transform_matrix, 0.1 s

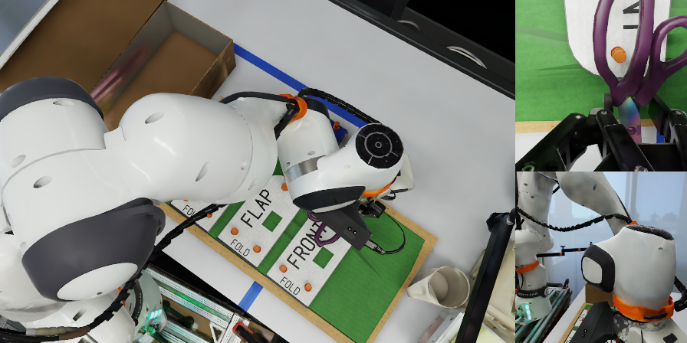R 394 -327 80, -2 -1 -100, 23 97 -1, 40. Camera 142 -297 1051, 22 17 -96, 45 -89 -5
matrix: -0.973 0.232 -0.019 0.394 0.232 0.973 -0.007 -0.327 0.017 -0.011 -1.000 0.080; gripper: 0.040

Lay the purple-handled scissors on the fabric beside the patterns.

matrix: -0.976 0.219 -0.002 0.328 0.219 0.976 0.001 -0.385 0.003 0.001 -1.000 0.090; gripper: 0.000
